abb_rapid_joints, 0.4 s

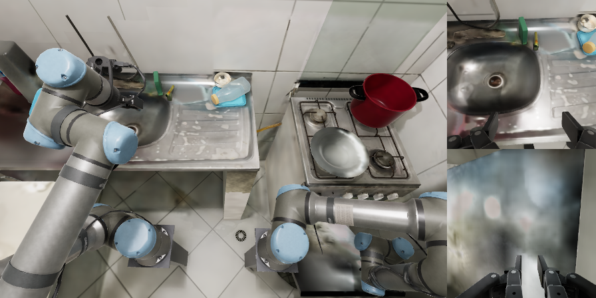R joints -15 -31 118 -178 -106 -15, -63 -739 387, -28 3 -96, -96 -1 28, 25. L joints 71 -125 112 -100 -82 -17, 374 303 1053, 44 -1 -90, -1 -100 1, 88. Camera -100 -21 1642, 49 0 -87, 3 -100 2
T_ROB_R: MoveAbsJ [-14.5,-30.6,118.1,-178.4,-106.1,-15.0], vmax, fine, tool0;
T_ROB_R: g_MoveTo 24.8;
T_ROB_L: MoveAbsJ [70.5,-125.1,111.5,-99.9,-81.5,-17.4], vmax, fine, tool0;
T_ROB_L: g_MoveTo 87.6;

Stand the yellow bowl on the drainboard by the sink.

T_ROB_R: MoveAbsJ [-11.3,-29.3,110.5,-155.1,-95.4,3.7], vmax, fine, tool0;
T_ROB_R: g_MoveTo 44.8;
